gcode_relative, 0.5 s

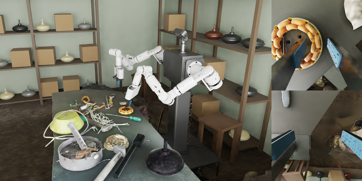R 412 -414 48, 1 3 -100, 3 -100 -3, 94. L 467 21 36, 22 -23 -95, -71 -70 0, 41. Camera 1035 1737 821, -32 -88 -34, -94 34 0

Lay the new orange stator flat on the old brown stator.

T2 G91 G1 X0.6 Y-0.4 Z-1.8 A-0.1 B-0.3 C-0.2 S32.3
